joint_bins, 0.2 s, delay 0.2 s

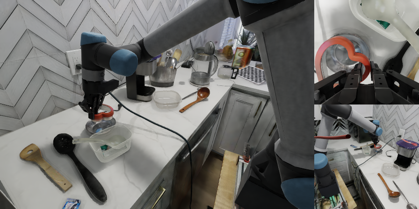R joints -173 -61 92 -129 -83 169, 646 248 114, 11 14 -98, -32 94 10, 14. Camera 143 507 472, 50 -70 -52, -80 -60 3

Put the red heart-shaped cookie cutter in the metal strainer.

128 128 128 128 128 128 1
